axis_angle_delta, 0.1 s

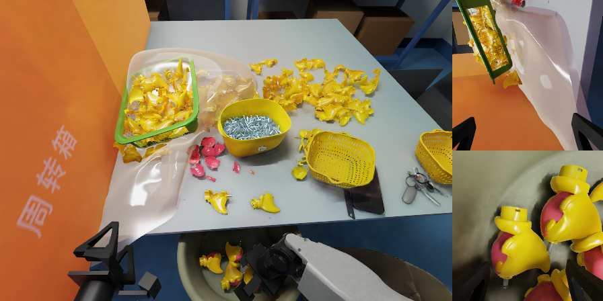R 398 -67 -149, -15 26 -95, 77 63 5, 69. L 454 242 78, 95 -1 -32, -32 -1 -95, 89. Camera 360 26 537, 58 -2 -82, -1 -100 1

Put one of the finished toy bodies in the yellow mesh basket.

right position: -0.6 0.6 -1.8; rotation: 0.75 0.59 0.31 0.5; gripper: 7.0
